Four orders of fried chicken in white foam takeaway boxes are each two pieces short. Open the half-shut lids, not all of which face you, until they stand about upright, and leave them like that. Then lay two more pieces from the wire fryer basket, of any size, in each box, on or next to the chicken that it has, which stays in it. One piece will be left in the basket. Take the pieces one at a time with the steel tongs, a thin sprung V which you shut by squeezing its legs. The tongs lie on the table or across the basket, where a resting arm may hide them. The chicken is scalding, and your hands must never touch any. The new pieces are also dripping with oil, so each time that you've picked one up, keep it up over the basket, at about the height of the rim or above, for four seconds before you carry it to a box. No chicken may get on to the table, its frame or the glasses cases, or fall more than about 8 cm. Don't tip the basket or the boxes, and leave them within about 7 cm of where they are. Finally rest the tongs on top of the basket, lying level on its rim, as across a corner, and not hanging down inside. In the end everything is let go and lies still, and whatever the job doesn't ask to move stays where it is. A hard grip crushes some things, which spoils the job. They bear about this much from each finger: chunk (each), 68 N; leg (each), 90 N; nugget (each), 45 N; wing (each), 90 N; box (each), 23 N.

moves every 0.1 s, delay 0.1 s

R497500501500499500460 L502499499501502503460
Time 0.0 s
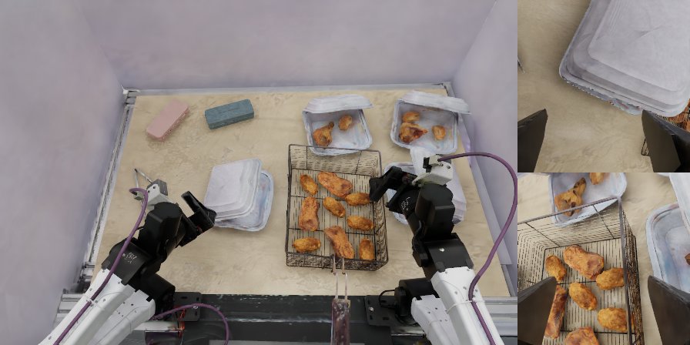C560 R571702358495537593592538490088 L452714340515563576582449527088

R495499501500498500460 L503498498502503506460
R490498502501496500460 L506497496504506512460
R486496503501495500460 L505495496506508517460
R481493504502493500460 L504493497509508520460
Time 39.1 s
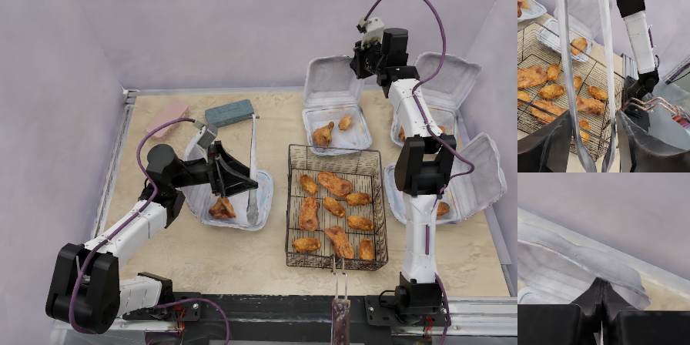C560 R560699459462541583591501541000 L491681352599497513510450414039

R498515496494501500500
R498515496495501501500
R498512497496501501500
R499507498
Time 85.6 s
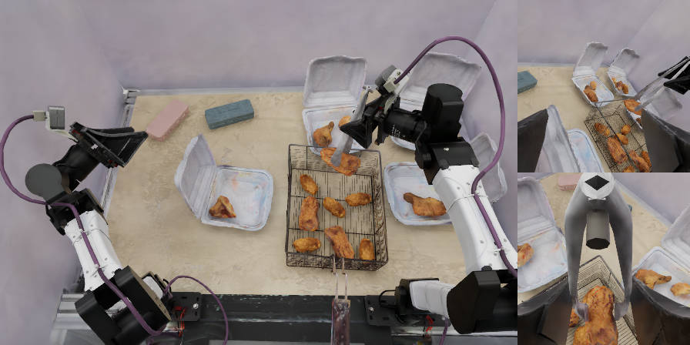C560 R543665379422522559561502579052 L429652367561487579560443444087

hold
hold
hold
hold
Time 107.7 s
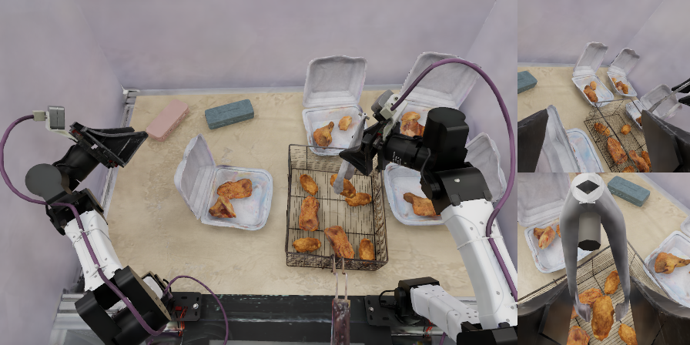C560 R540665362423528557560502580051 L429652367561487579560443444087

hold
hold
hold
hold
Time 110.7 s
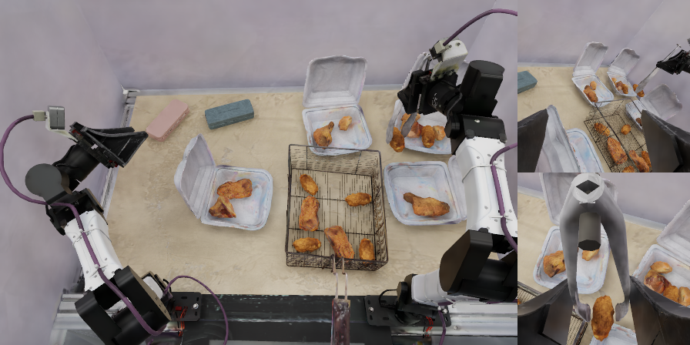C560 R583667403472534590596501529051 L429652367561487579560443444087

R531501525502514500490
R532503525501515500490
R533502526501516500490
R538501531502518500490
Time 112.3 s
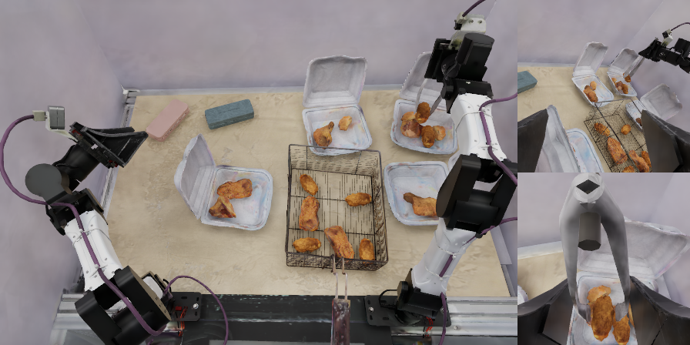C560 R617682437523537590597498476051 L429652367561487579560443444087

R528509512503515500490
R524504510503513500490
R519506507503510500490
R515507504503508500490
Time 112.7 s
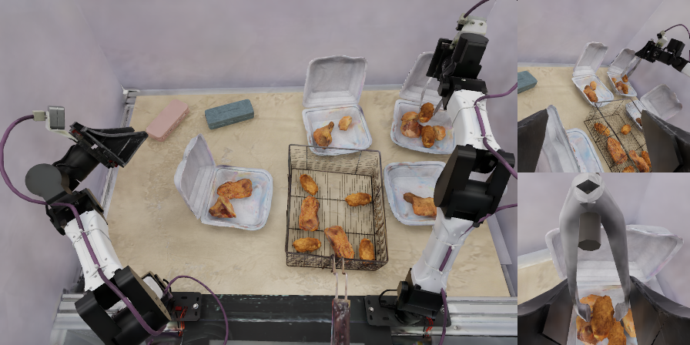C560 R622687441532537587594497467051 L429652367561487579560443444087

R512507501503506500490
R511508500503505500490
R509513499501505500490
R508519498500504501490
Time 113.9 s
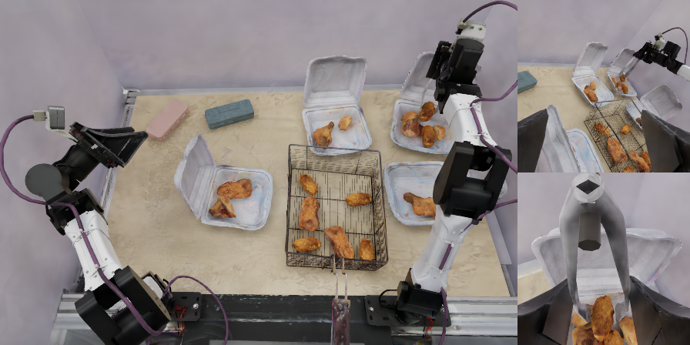C560 R624689443535533588593497464063 L429652367561487579560443444087

R505512496498503501500
R505507497
R503505498
R502503499
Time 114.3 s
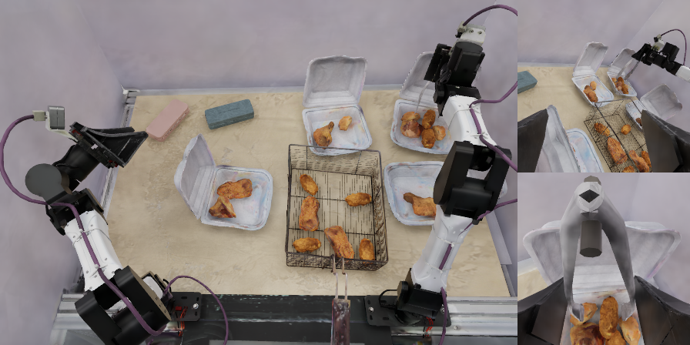C560 R625692441537534586592498461061 L429652367561487579560443444087

hold
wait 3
R499491500
R498481500500499501500
R496468499
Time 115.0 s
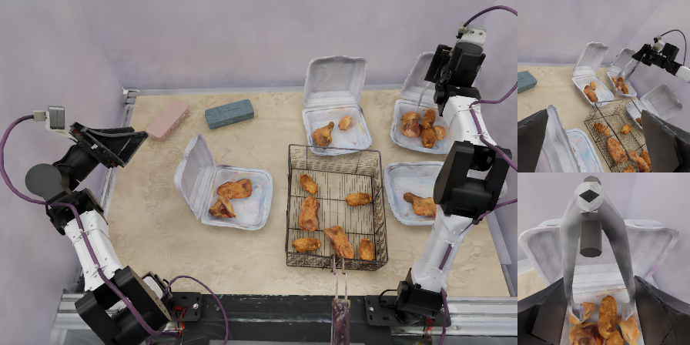C560 R626693441537535586592498461061 L429652367561487579560443444087

R494455498500498501500
R484452491501494501500
R473458483500490501500
R461469474499487501500
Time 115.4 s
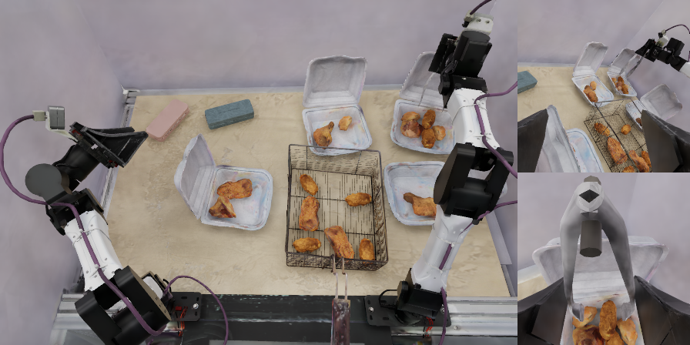C560 R625684441537534587592498462061 L429652367561487579560443444087

R452465469500485501500
R448459466503484500500
R456461477504486500500
R454467477504485499500
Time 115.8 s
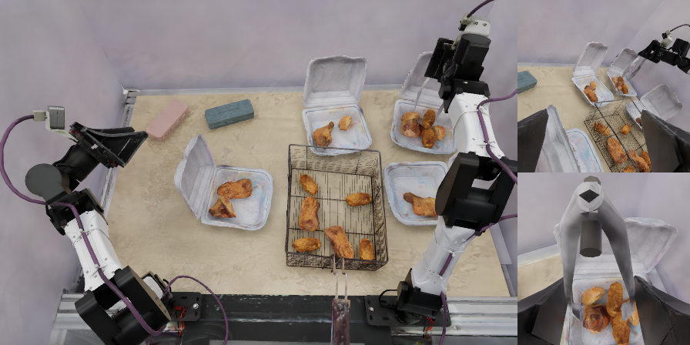C560 R617680434529536589595500469061 L429652367561487579560443444087

R455473477503485499500
R451479471502484499500
R457475477503486499500
R456469477505486499500
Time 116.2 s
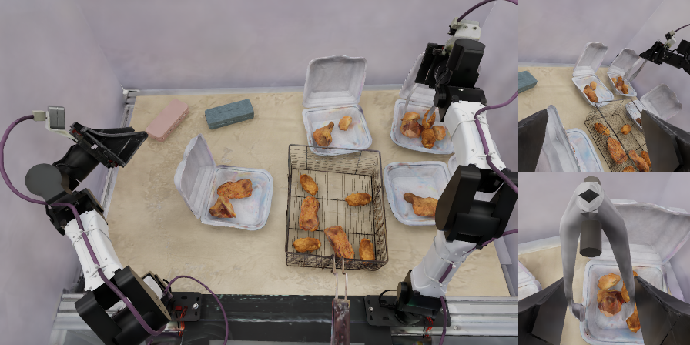C560 R607679428520537591598501478061 L429652367561487579560443444087

R455469475506486498500
R451474470505485498500
R458476476504486498500
R458472477506486499500
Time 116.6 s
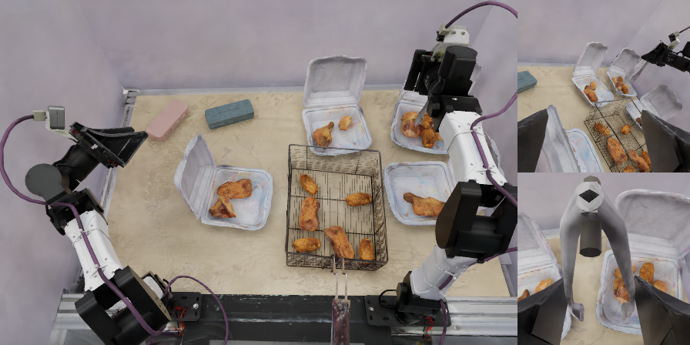C560 R595676421510536593599502489061 L429652367561487579560443444087

R458473476506486499500
R453478470504485499500
R458478476504486499500
R457476475505486499500
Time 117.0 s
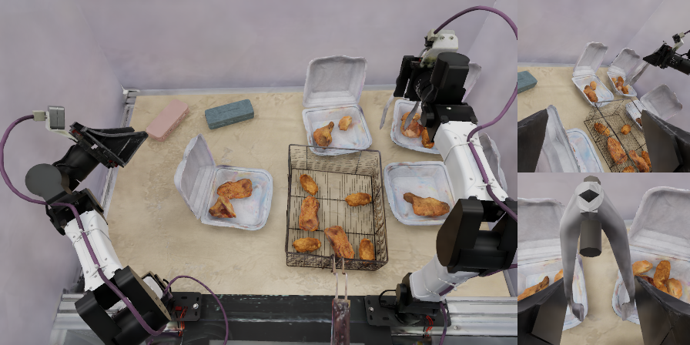C560 R587673416502534594600503497061 L429652367561487579560443444087

R459480473504486499500
R454484468503485498500
R460483474503486498500
R459482473504486499500
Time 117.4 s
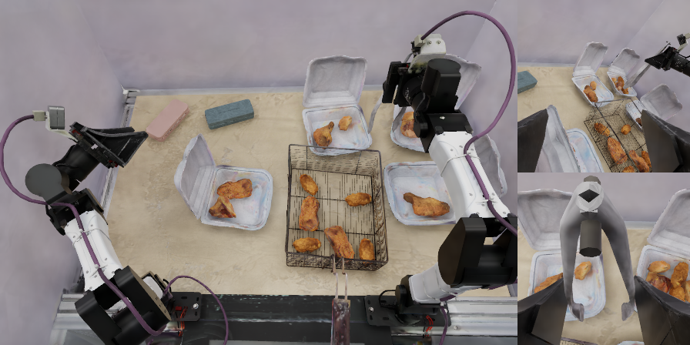C560 R575670410491531595600503508061 L429652367561487579560443444087

R460485471503487499500
R455489467502485499500
R461487472502487499500
R462486472502487499500
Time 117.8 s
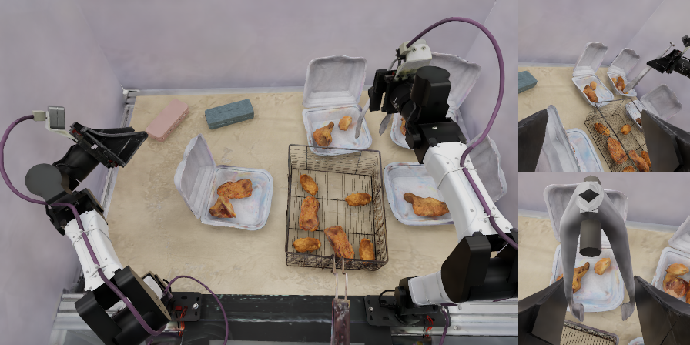C560 R566668405483530594599503516061 L429652367561487579560443444087

R463489470502487499500
R457493466501486499500
R452493463501484499500
R453491463501485499500
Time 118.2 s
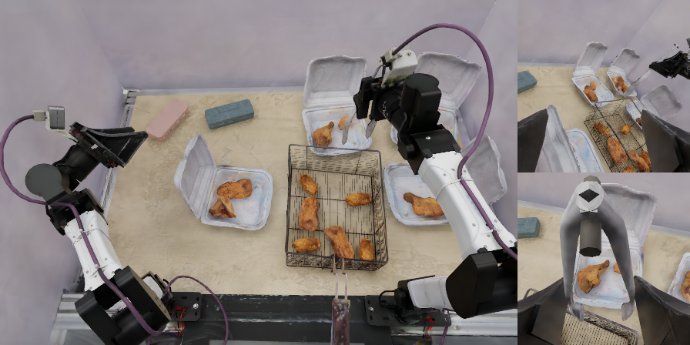C560 R553666397472527592596503528061 L429652367561487579560443444087

R465492470501488499500
R468496472501489499500
R470499473501489499500
R467502471501489499500
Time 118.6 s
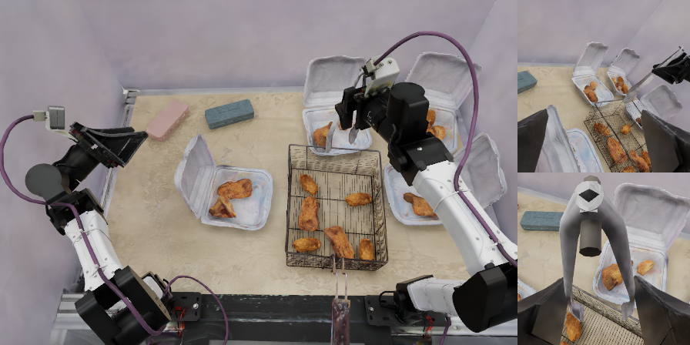C560 R544665392463526589593503537061 L429652367561487579560443444087

R463499470502488499500
R466499473503488500500
R470500477504489500500
R478507484504492500500
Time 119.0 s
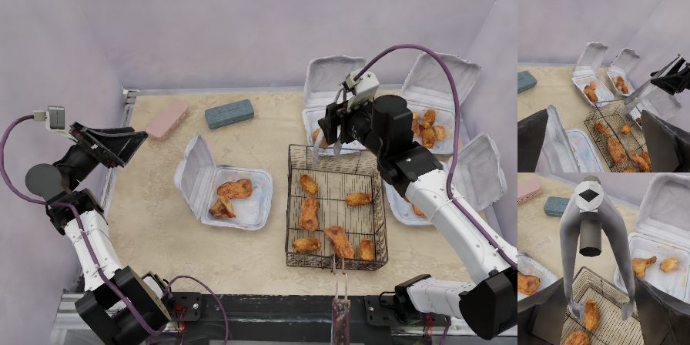C560 R534669385454528584588504547061 L429652367561487579560443444087

R483512488504495500500
R487518492504497501500
R489519495505498501500
R491511497506498501500
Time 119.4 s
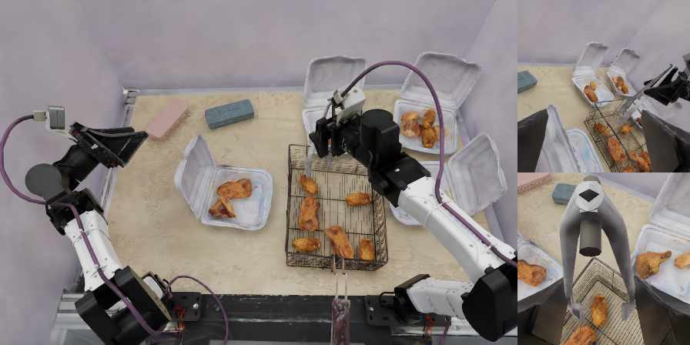C560 R529680382451531581586503551061 L429652367561487579560443444087

R491506498506498502500
R491502499506498502500
R491505499505498502500
R491507499504498501500
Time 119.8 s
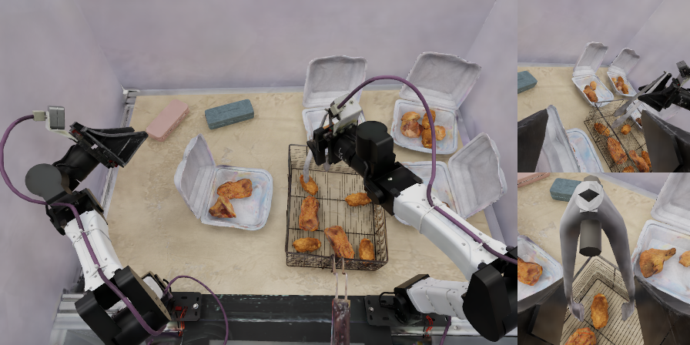C560 R528684382451529582586503551061 L429652367561487579560443444087

R491506499503498501500
R492502499503498501500
R492501498503498501500
R493501498503498501500
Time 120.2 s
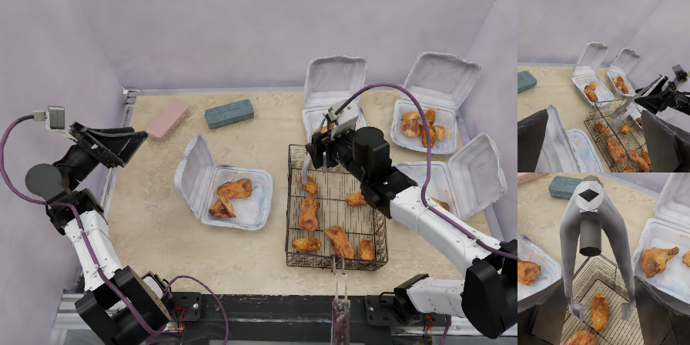C560 R528688382451528583586502551061 L429652367561487579560443444087

R493504498
R493506497
R493504497
R493500497
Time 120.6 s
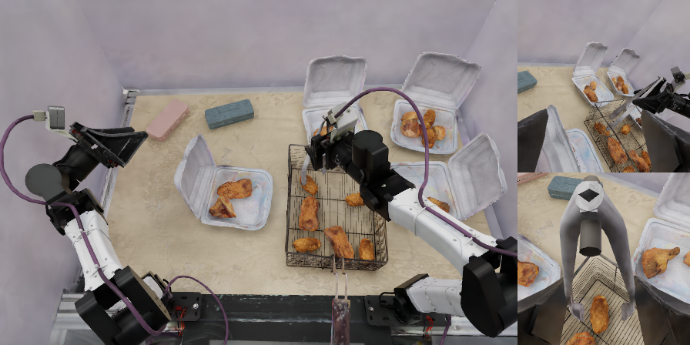C560 R528690382451527583586502550061 L429652367561487579560443444087

R493496498
R493496498
R494497497
R494497497
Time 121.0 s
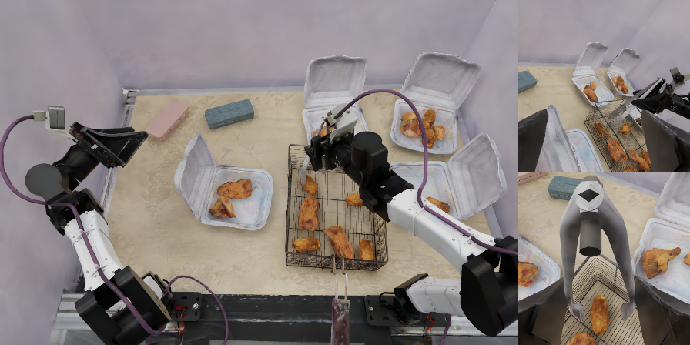C560 R527690382451526583586502551061 L429652367561487579560443444087

R495497497
R496497498
R498498499
R499498500
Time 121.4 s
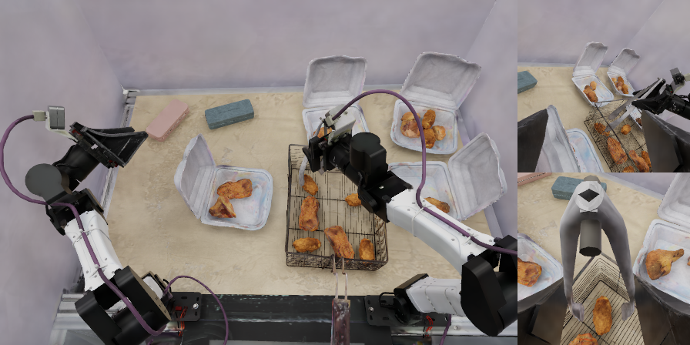C560 R526690381449526582585502552061 L429652367561487579560443444087

R500498500
R500498500
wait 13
R499505502499500499500
R497512504
R497518504
R497522503
R498525501
R499523500
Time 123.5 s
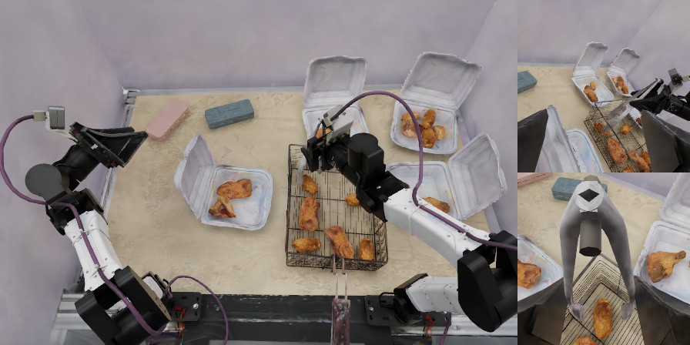C560 R525693382449525582585502552061 L429652367561487579560443444087

R499520500
R500519500
R500520500
R500519500
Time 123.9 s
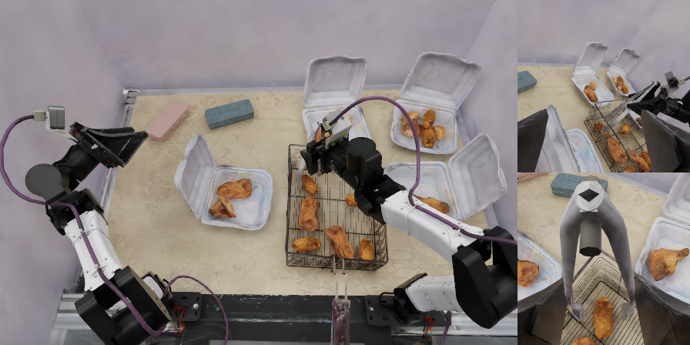C560 R525696382449525582585502552061 L429652367561487579560443444087

R500518500
R500516500
R500514499
R500514499
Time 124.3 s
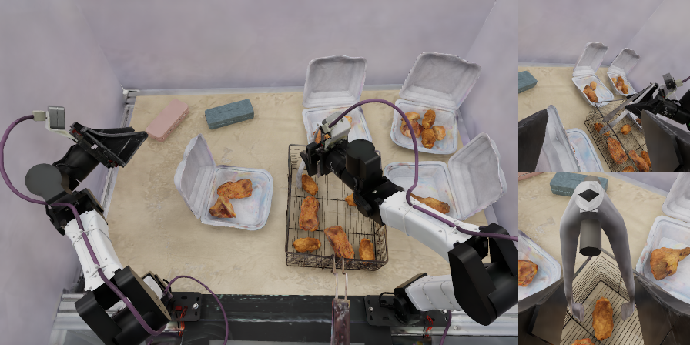C560 R525697383449524582585502552061 L429652367561487579560443444087

R501514499498500498500
R501514499497500498500
R501515498497500498500
R501514498497500498500
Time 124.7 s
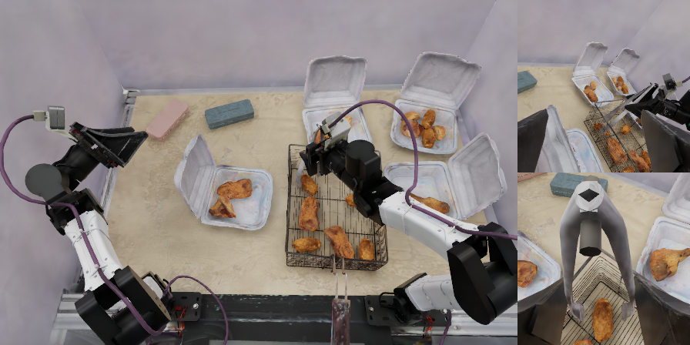C560 R525698383449524582585502552061 L429652367561487579560443444087

R501509498
R500503500
hold
hold
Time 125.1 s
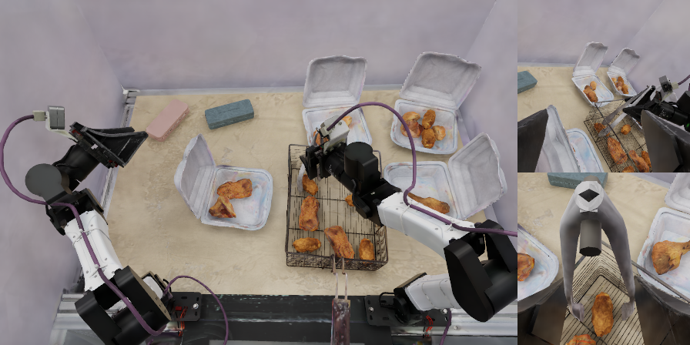C560 R525701382449527582585502552061 L429652367561487579560443444087

R500499500500501500465
R500498500500501500465
R500499500500501500474
R501499501500501500476
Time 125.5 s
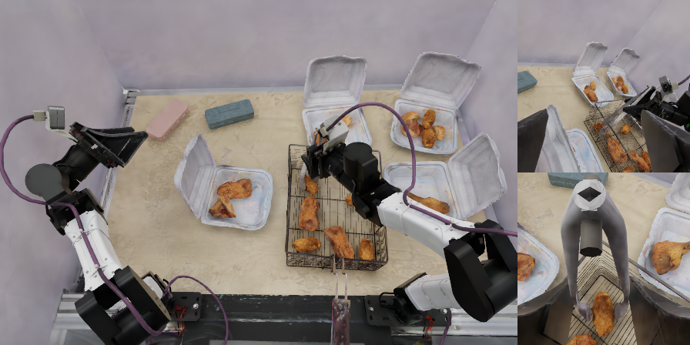C560 R525701382449527582585501552050 L429652367561487579560443444087

R501499501500501500476
R501499501500500500476
R501491500
R500483500
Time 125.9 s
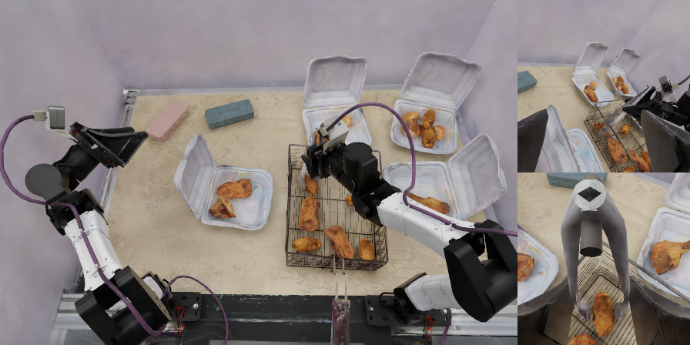C560 R525701382450527582585501552050 L429652367561487579560443444087

R501470500
R501457500
R503440499503500502490
R506431498504500502490
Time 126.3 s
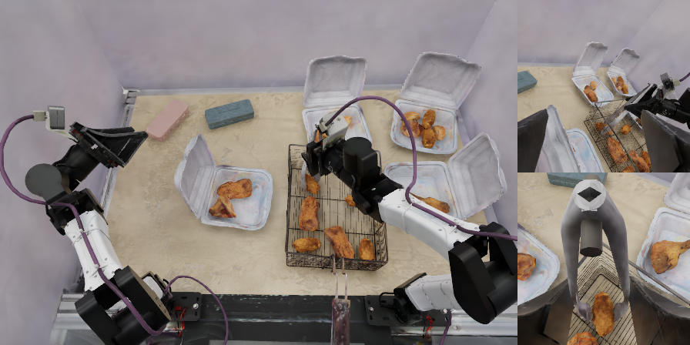C560 R524694383450529582585501552050 L429652367561487579560443444087

R509431496
R511435495
R513446495
R515456495
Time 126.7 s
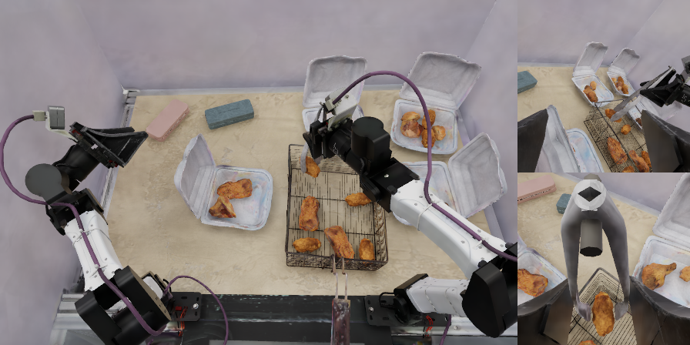C560 R525676383450524583586501551050 L429652367561487579560443444087

R512468493498498499490
R509475492498498499490
R506482492
R505485493
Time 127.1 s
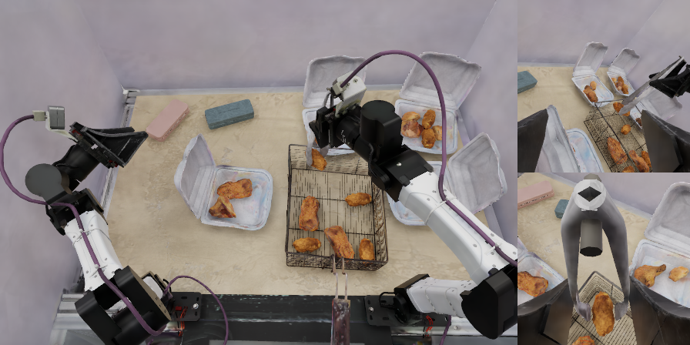C560 R528668383451526583586501551050 L429652367561487579560443444087

R504485495
R504484495
R504483496503498502490
R503482497503498502490
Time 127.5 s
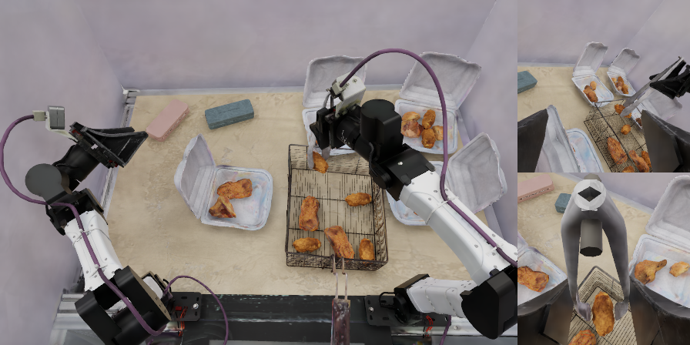C560 R528669382451529582586501551050 L429652367561487579560443444087

R503482497503499502490
R501486497503499501490
R500494498
hold
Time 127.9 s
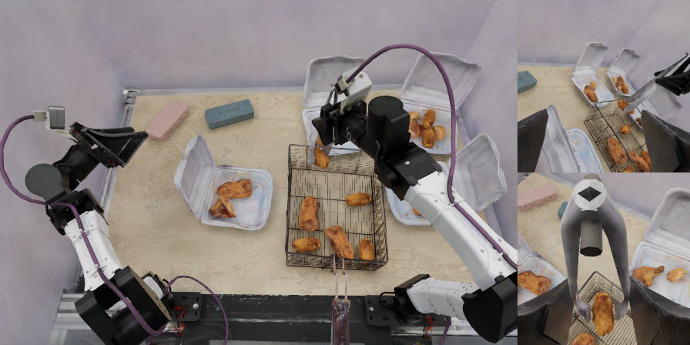C560 R529663382449525583585501552050 L429652367561487579560443444087

R499505501
R499505501
R500505502
R500504502
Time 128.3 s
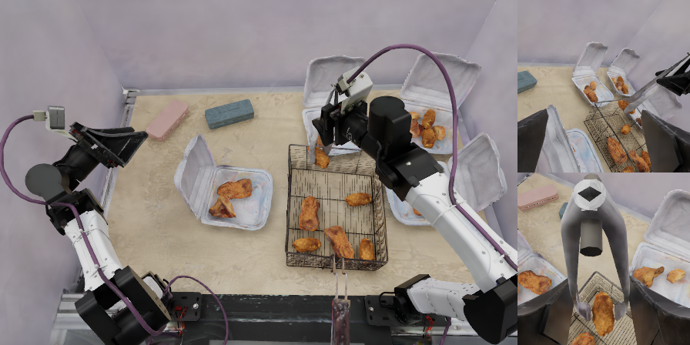C560 R529663381449525582585501553050 L429652367561487579560443444087

R499504502
R499504501
R500504501
R500504501
R500504501
R500504501
R500503501
R500502501
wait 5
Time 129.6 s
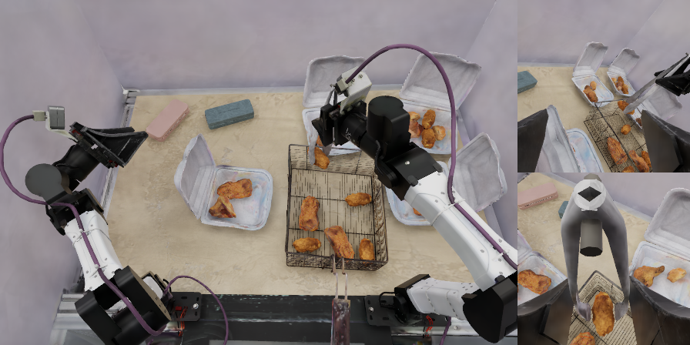C560 R529664382449525582585501553050 L429652367561487579560443444087

hold
hold
hold
hold
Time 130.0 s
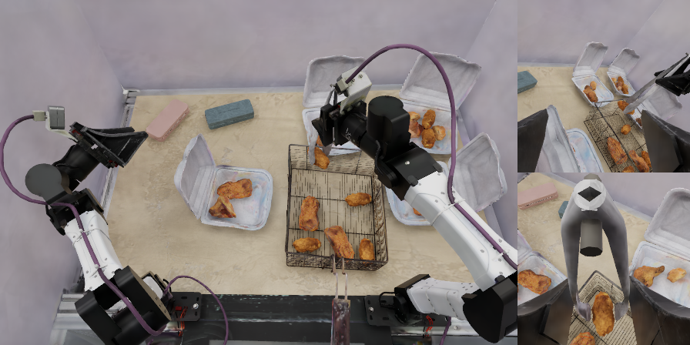C560 R529664382449525582585501553050 L429652367561487579560443444087

hold
hold
hold
hold
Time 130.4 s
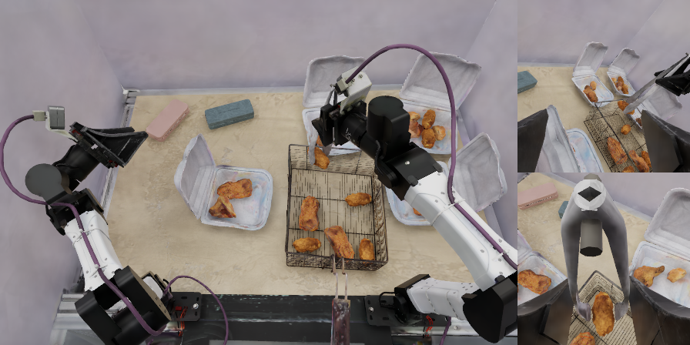C560 R529664382449525582585501553050 L429652367561487579560443444087

hold
hold
hold
hold
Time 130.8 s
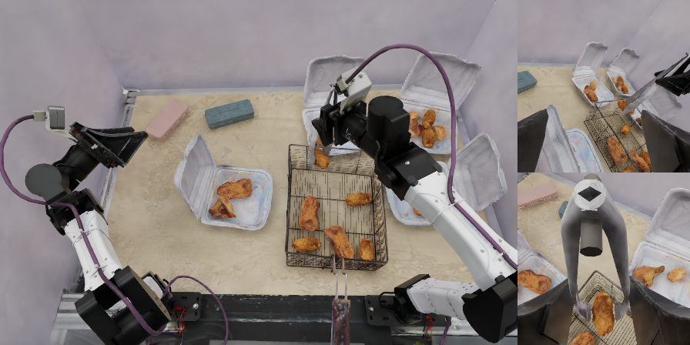C560 R529664382449525582585501553050 L429652367561487579560443444087

hold
hold
hold
hold
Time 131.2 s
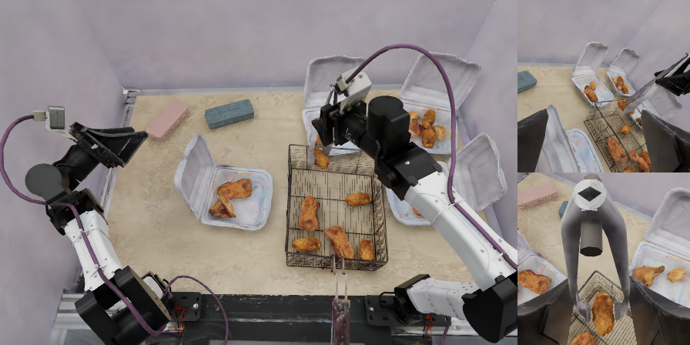C560 R529664382449525582585501553050 L429652367561487579560443444087

hold
hold
hold
hold
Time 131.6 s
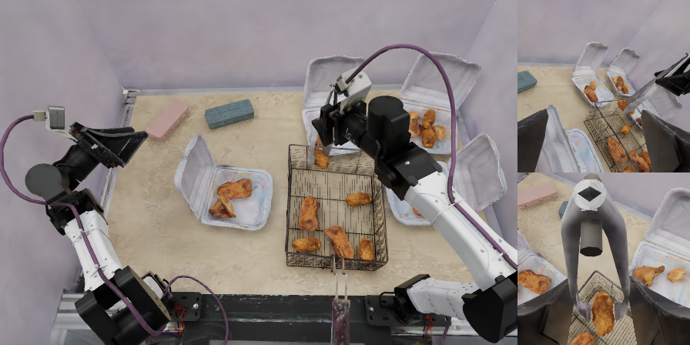C560 R529664382449525582585501553050 L429652367561487579560443444087

hold
hold
hold
hold
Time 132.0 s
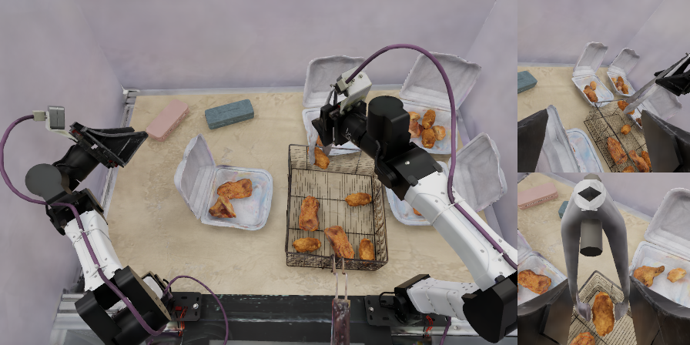C560 R529664382449525582585501553050 L429652367561487579560443444087

hold
hold
hold
hold
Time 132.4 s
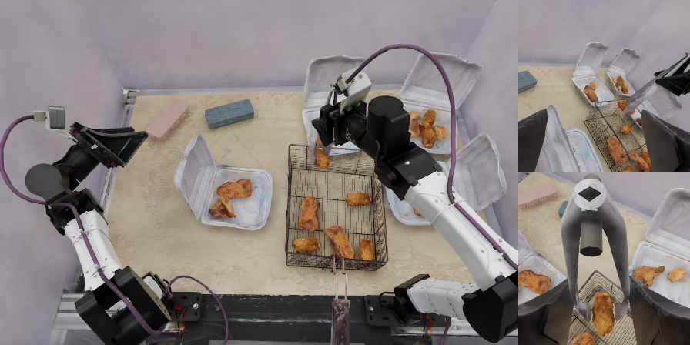C560 R529664382449525582585501553050 L429652367561487579560443444087

hold
hold
hold
hold
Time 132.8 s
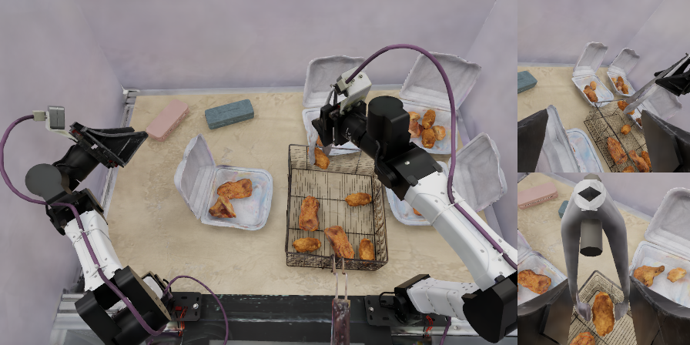C560 R529664382449526582585501553050 L429652367561487579560443444087

hold
hold
hold
hold
